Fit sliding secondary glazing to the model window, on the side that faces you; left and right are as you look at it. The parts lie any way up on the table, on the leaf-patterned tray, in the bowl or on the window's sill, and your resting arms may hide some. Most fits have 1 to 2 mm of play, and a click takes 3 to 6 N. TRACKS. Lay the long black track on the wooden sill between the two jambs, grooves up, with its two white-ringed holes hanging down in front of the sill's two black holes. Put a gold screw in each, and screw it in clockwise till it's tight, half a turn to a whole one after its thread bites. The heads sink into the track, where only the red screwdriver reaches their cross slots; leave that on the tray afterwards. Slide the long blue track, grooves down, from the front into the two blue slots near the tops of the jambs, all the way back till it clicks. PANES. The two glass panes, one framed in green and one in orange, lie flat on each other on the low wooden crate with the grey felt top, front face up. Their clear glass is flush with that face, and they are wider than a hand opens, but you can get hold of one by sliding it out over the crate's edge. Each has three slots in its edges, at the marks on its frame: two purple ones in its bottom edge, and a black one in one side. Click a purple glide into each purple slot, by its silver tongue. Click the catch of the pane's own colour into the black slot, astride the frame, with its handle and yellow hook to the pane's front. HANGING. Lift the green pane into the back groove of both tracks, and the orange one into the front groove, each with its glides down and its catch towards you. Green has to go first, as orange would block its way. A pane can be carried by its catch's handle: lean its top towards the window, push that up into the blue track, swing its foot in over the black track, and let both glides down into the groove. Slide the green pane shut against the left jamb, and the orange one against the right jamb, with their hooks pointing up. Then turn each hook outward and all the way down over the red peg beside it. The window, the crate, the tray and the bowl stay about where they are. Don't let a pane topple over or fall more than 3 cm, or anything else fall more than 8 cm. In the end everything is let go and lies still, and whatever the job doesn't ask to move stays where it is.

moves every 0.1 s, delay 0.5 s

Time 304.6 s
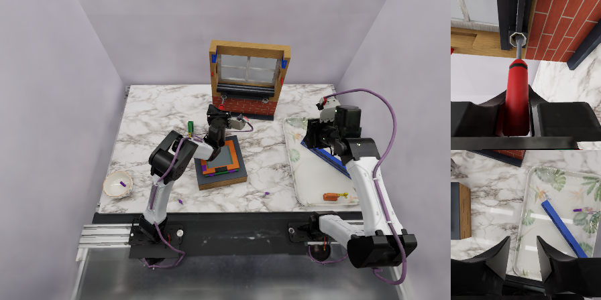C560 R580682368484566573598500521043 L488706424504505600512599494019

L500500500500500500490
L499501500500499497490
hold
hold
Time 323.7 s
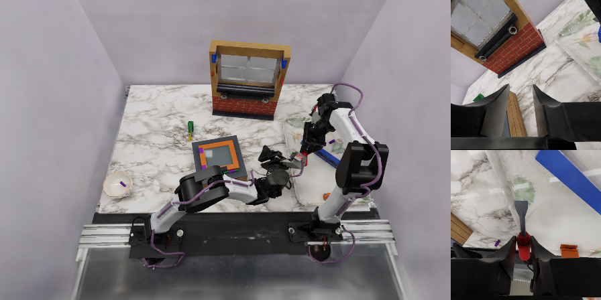C560 R585717371485599508597516483022 L547705370516501599577562486039

R515519497499498492490
R512520496498498494490
R511522494497499494490
R510523492496499495490
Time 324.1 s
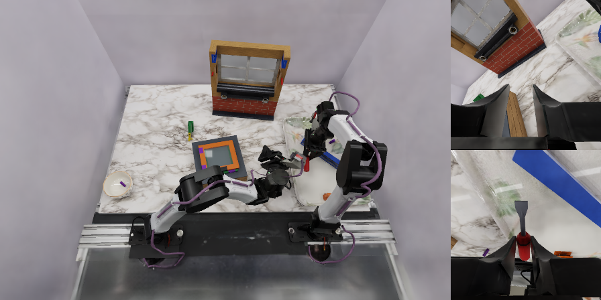C560 R589725369491599508598510483022 L547705370516501599577562486039

R510521492496499495490
R509520492496499495490
R509519492496499495490
R509520492496499495490
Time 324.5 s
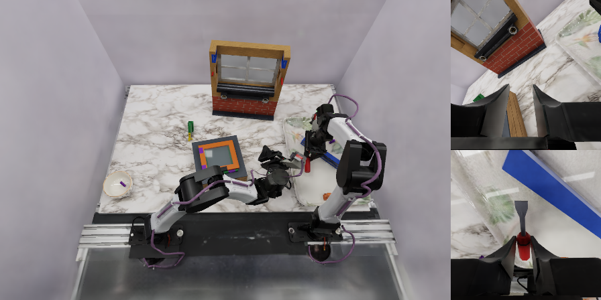C560 R591729370494599511599507485022 L547705370516501599577562486039

R509518491496499496490
R509515491496499496490
R509512491496499496490
R508510491496499496490
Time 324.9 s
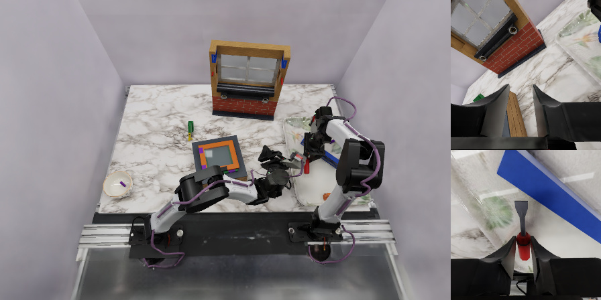C560 R591732370495599511599507485022 L547705370516501599577562486039

R508510490495499496490
R508510489495500496490
R507509490495500496490
R505506492496500497490
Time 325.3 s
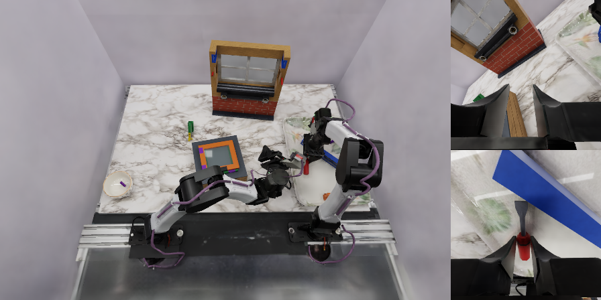C560 R592734370495599512599507485022 L547705370516501599577562486039

R504504495498500497490
R504504495498500498490
R503503496
R502502498
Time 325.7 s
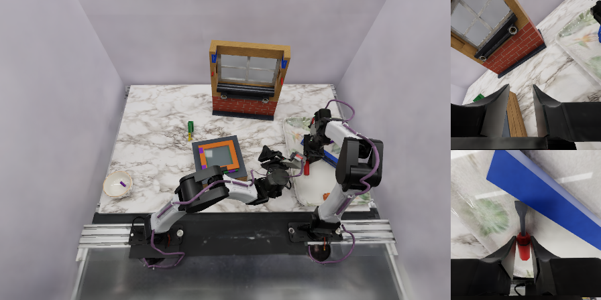C560 R592735370496599510599506485022 L547705370516501599577562486039

R502502498
R501502498499500499516
R502502498499500499516
R502502498499500499515
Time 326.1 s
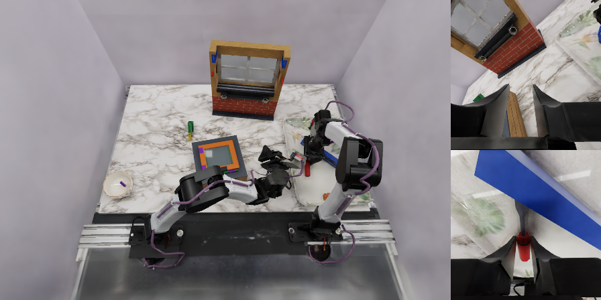C560 R593736369497600509599504485022 L547705370516501599577562487039

hold
R499499501
R499499501
R498499501
R498499501
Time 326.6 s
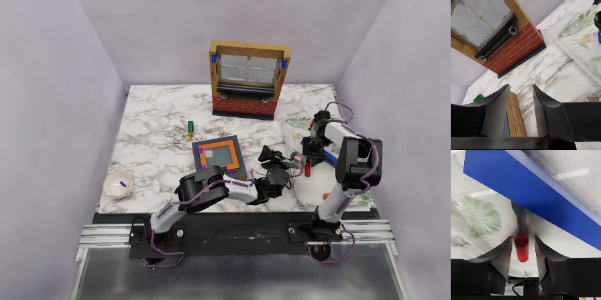C560 R594737368499600508599502485036 L547705370516501599577562487039

R498499501
R499487500
R499475499
R504461502500493500508
R509448507500487499508
R515445514502479499506
R518449512501475498500
R520462507498472498500
R519471505496470498500
R519485506495469498500
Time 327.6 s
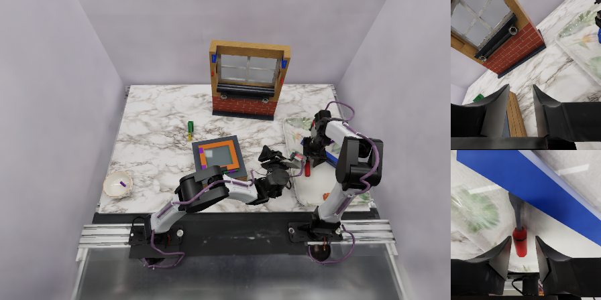C560 R595734367499600504599502487041 L547705370516501599577562487039

R520495508495469498500
R519504509496470498500
R517507511497473499500
R514507512499476499500
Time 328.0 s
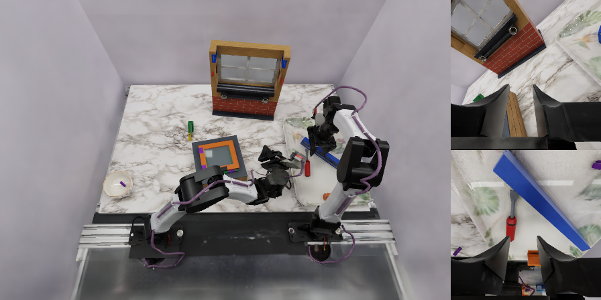C560 R601721373500600508600499508044 L547705370516501599577562487039

R512504514501480499500
R510502515502484499500
R508500515503487500500
R507500515503489500500
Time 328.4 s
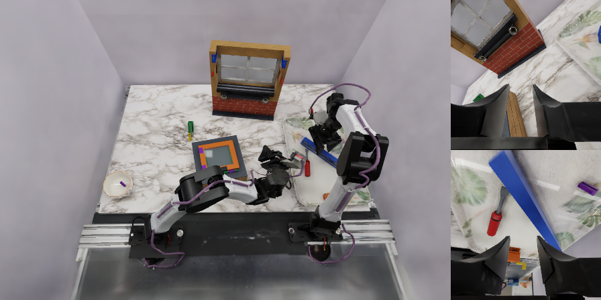C560 R607722375500600502594499535044 L547705370516501599577562487039

R506499514503490500500
R505499514504491500500
R505499514504491500500
R504497513504494500500
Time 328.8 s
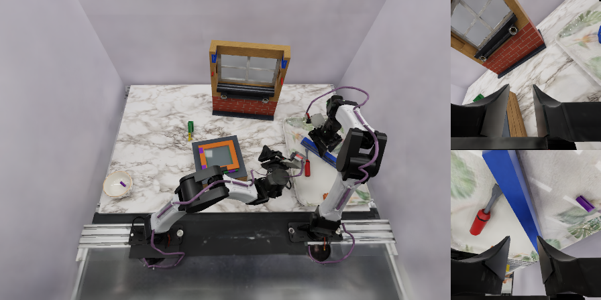C560 R610726376501600498586500551044 L547705370516501599577562487039

R502496510503496500500
R500495509503498500500
R500494509503499501500
R499494509503499501500
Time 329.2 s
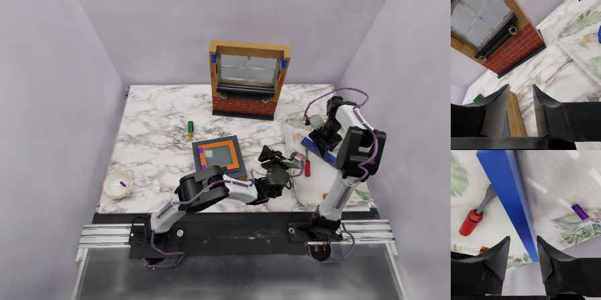C560 R612728377501600498581501559044 L547705370516501599577562487039

R499494509503499501500
R499494507
R498496504
R498498501
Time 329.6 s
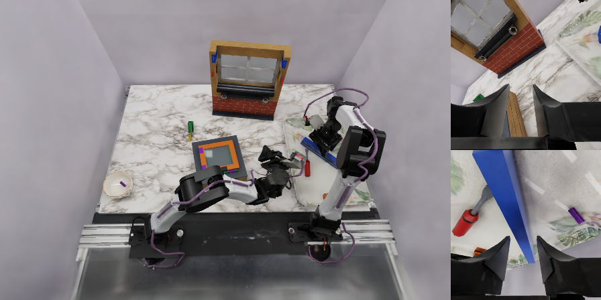C560 R613728378501600498578500562044 L547705370516501599577562487039

R498499499
R498499499
R498500499
R498500499
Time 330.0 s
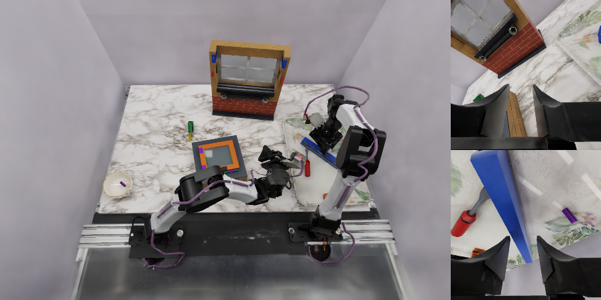C560 R614727380502600500578498563044 L547705370516501599577562487039

hold
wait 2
R492498502499498501500 L485497500497498498500
R484497504498495502500 L470494501494497496500
R478496506497492503500 L456491500492496495500
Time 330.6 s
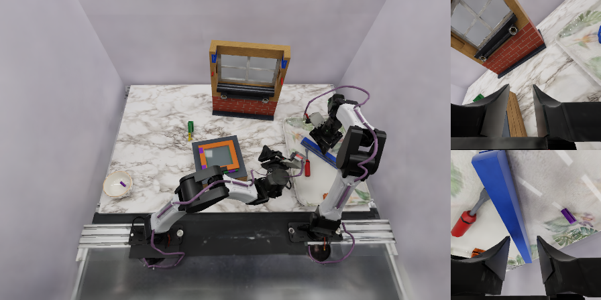C560 R614727380501600501578498563044 L547705370516501599577562487039

R481498504497493502500 L461488500493497496500
R479500502496493503500 L459485502493496494500
R479501500495493503500 L457491501491497495500
R477499503495492503500 L448499499489497497500
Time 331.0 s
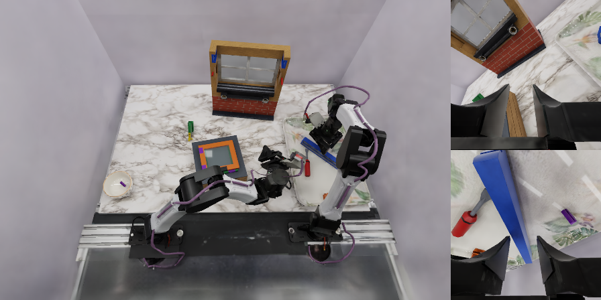C560 R613727380501600501578499563044 L547706370516502599578561486039

R482500502496493503500 L444497499488496497500
R488501499496496502500 L444495499488496496500
R495502496497498501500 L445497497488496496500
R498502497 L444501496487497497500
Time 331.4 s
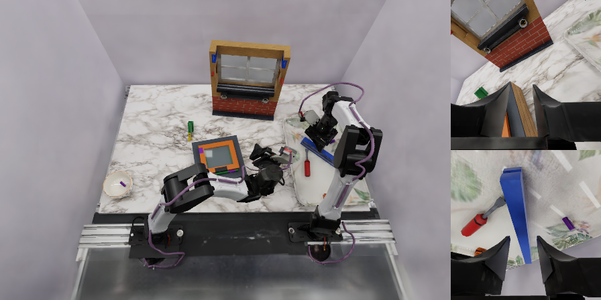C560 R608725382499600500573501568044 L537701370514506599583554485039

R499502498 L444504495486497498500
R499502498 L444505495486497498500
R499502498 L444506494486497498500
R500502499 L444507493486497498500
